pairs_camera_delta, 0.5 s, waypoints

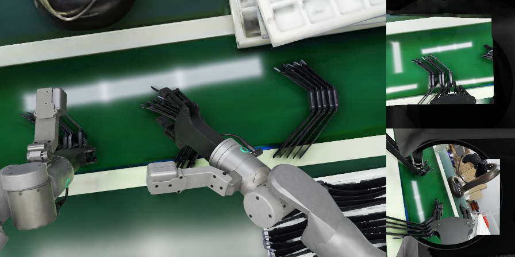R -49 -37 760, -67 -55 50, 14 -75 -65, 56. L -216 39 830, 3 -21 98, 100 -8 -5, 9. Camera 847, -7 -22 -97

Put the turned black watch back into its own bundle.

R: position x=+0 y=+0 z=-1 rotation rx=+0.1 ry=+0.0 rz=-0.1 grip=+1 | L: position x=-6 y=+7 z=+17 rotation rx=-0.1 ry=-0.6 rz=-0.5 grip=-9
